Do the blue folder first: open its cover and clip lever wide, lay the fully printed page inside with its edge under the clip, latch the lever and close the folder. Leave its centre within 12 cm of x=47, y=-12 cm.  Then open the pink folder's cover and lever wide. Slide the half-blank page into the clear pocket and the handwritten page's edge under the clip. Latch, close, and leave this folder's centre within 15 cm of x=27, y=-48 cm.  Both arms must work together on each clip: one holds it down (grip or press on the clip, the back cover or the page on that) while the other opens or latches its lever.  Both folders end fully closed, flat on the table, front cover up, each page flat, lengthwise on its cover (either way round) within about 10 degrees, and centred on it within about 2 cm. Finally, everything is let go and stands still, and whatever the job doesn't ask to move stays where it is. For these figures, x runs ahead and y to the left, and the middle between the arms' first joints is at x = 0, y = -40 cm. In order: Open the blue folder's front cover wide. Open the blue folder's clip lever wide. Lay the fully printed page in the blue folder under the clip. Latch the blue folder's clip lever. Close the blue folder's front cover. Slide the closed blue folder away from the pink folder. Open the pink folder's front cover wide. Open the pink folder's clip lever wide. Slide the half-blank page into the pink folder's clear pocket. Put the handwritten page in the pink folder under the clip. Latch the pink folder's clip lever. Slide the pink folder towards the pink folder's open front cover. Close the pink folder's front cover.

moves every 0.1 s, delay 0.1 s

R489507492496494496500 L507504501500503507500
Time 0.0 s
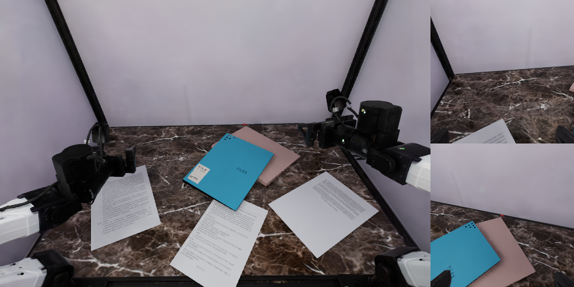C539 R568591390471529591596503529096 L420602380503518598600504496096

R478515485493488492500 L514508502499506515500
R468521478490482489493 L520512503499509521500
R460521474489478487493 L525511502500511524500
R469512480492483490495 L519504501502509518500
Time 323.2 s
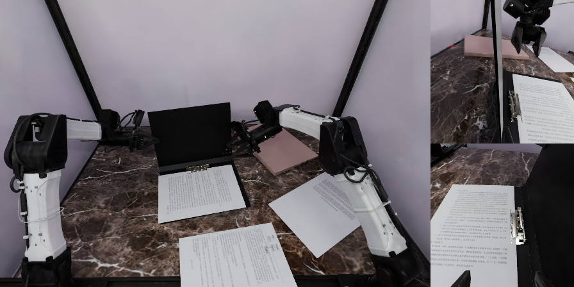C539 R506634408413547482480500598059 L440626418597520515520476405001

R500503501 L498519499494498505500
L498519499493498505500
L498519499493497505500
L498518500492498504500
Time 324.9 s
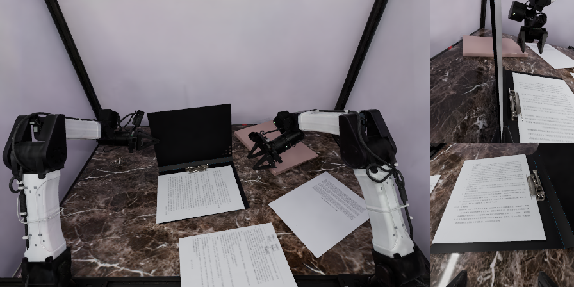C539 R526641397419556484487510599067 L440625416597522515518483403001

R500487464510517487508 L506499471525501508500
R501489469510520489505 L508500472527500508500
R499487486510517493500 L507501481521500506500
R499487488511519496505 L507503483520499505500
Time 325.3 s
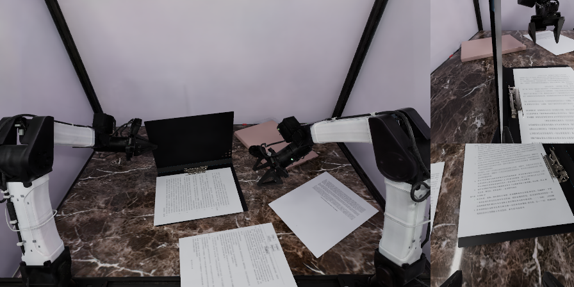C539 R528641380427568494500509600075 L440624407595524519518506402001

R499488487511521497505 L508504482521500505500
R500491484509519498500 L507505483519500504500
R498486482510521501505 L508506483521500505500
R497484485512524505500 L508508482522499505500
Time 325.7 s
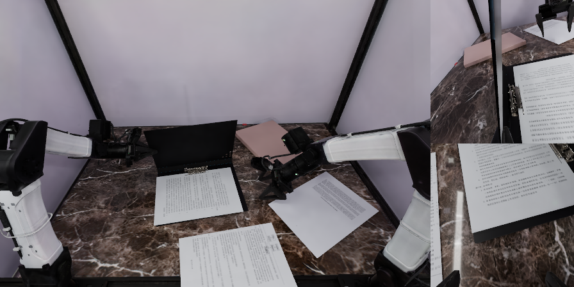C539 R530643370432573507515504599080 L441625401594524523517525405001

R499488488510521505500 L507508484518499504500
R498488487509523508500 L506509482519499504500
R496486492511526511500 L506510482520499504500
R498492485509529514500 L506513478523499505514
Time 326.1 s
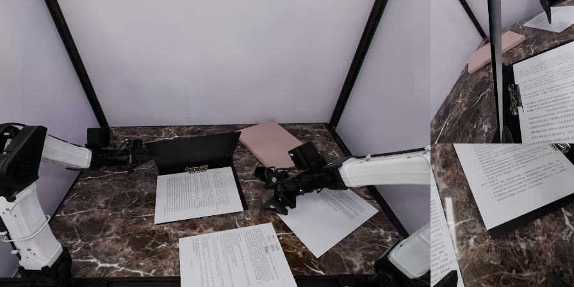C539 R531645361434572522532500595084 L443627396594522527515545412001

R498492483509530517500 L506514477525499505505
R495483501510524516500 L506514478524501508507
R493477514509518514500 L509499481530508509500
R492471522509513511500 L510501480526510510509
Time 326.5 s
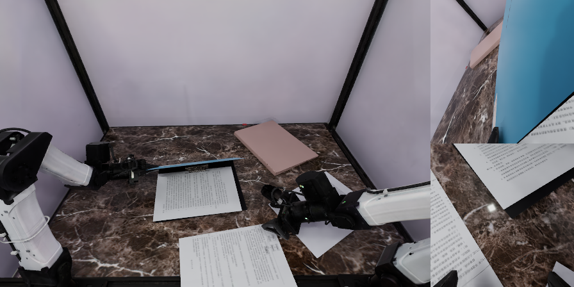C539 R533651350436568536550501587084 L443636390590526536513562423007

R492473519508508509500 L510498480527512511507
R493478514507506507500 L510496480526511514515
R493479512506504506500 L511493482525510517511
R494482509506503505500 L512491484524509518518
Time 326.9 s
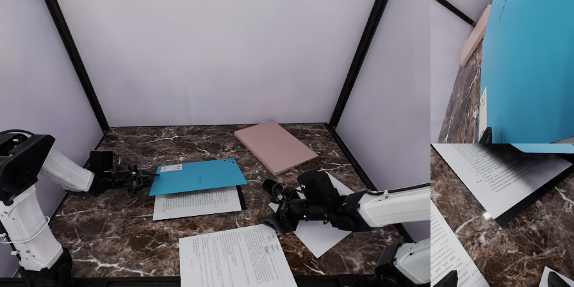C539 R532648353436563543556501583084 L443644386586536537497574433022

R495486506504501504500 L512492486523507519512
R495491503503500502500 L510497488522504518521
R497496502 L509499490522501517514
R498498501 L507496493523500514521
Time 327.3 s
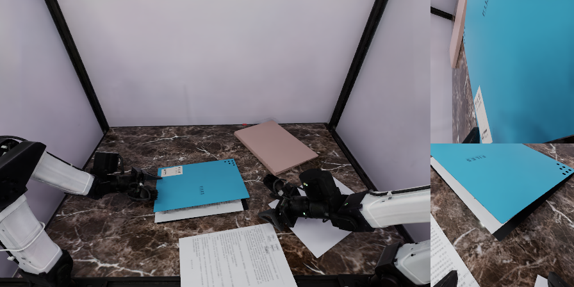C539 R531644355434559547558500581084 L444648381576551541476580446045

R498499501 L506490496525499512513
L500478496524499506512
L493478490519499502500
L486471485514500498500
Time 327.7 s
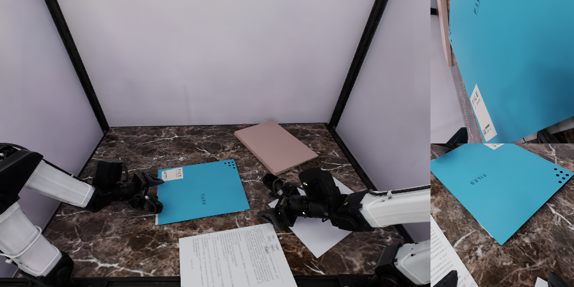C539 R531643355434558547558500581084 L443651378566555552462583459064

R500502499 L485464482511502496500
R500502499 L490450486509504494500
R500502499 L496441488507506493500
R501502499 L504450488504508492500
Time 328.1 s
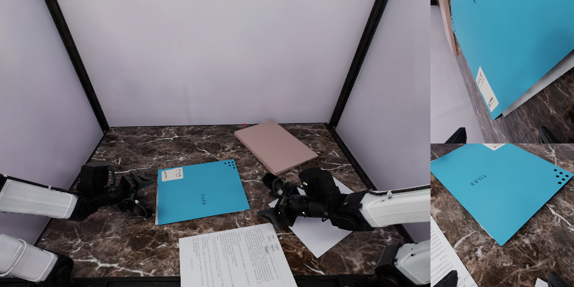C539 R531643356434558547558499581084 L436644374560553559460585464065

R501502499 L508449488502509492500
R501502499 L509450488501509492500
R501502499 L509448488501509491500
R501502500 L511454490503509491500
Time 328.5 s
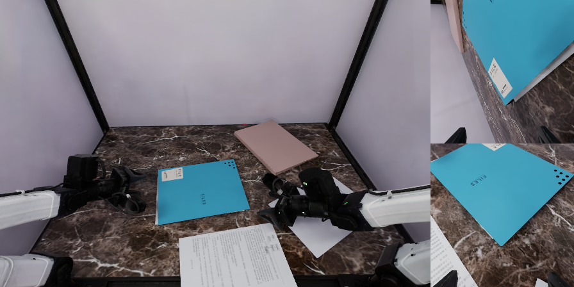C539 R531643356434558547558499581084 L433634373560554560460584464065

R501502499 L511460490503509491500
R501502499 L512464490502509491500
R501502500 L512461492504508491500
R501502500 L512457495506508490500
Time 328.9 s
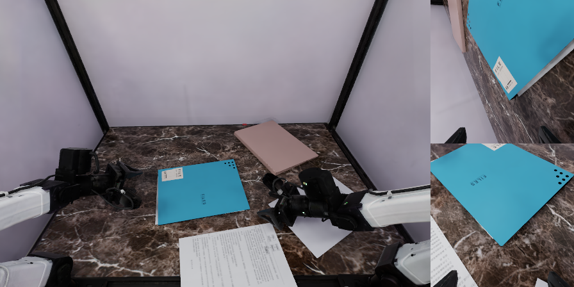C539 R531643356434558547558499581084 L431629371559556558459583462065

R501502500 L513459496507508490500
L513462496506508490500
L514463496506509490500
L514461496507509490500
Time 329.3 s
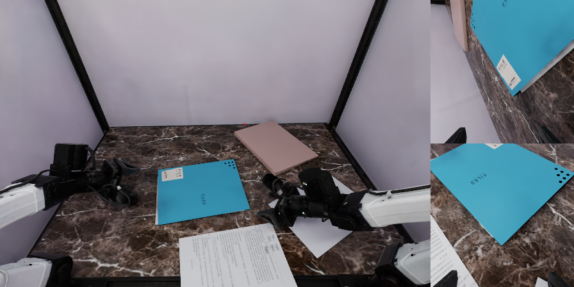C539 R531644355434559547558499582084 L431625370559557557459582461065

L514460497508509490500
L514463497508508490500
L515466498508508490500
L515469498508508490500
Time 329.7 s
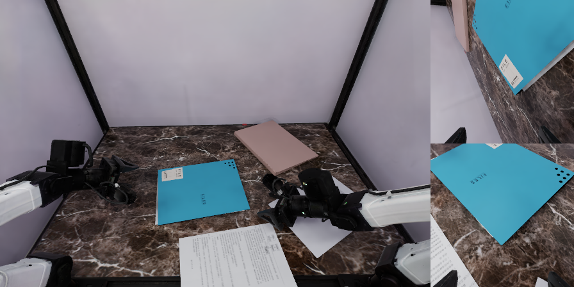C539 R531644355434559547558499582084 L430623370559557557459582461065

L515469499508508490500
L515468499508508490500
L515468500509508490500
L514470500508508490500
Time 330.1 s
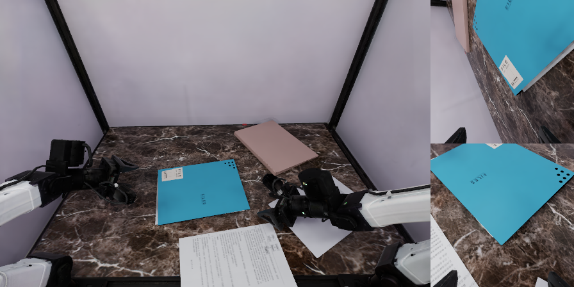C539 R531644355434559547558499582084 L431621369560556557459583461065

L512478499506507491500
L510486498503505493500
L508492498501504495500
L505496498500502497500
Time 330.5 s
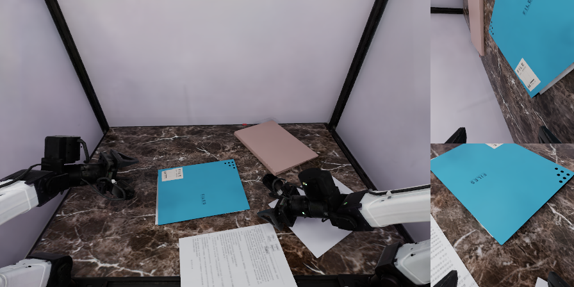C539 R531644355434559547558499582084 L433616370566549557463587469065

L502499499
hold
hold
L499502500
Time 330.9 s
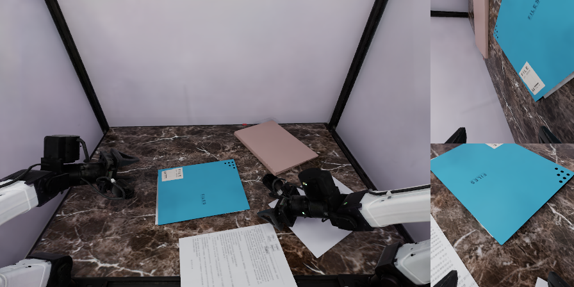C539 R531644355434559547558499582084 L434614369568547556465588469065

L499502500
L499502500
L499502500
L499502500
L499502500
L499502500
L499502500
L499502500
L499502500
L499502500
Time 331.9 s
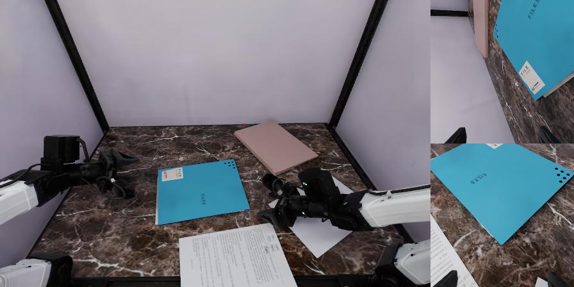C539 R531644355434559547558499582084 L434614370568547557465588469065

hold
R490509506
R480518512
R479517513
